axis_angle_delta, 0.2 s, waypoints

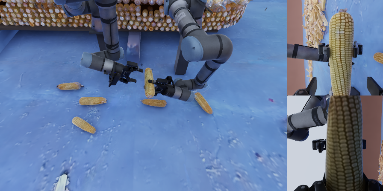R -452 -3 335, -5 90 43, -2 43 -90, 55. L -413 41 359, 5 -90 -44, -2 44 -90, 88. Camera -1083 25 1047, 61 -1 -79, 0 -100 1

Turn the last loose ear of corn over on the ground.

right position: -1.4 0.6 -1.7; rotation: -0.94 -0.14 0.30 5.3; gripper: 1.5
left position: 0.0 0.0 0.0; rotation: 0.97 -0.12 0.23 0.1; gripper: 8.7
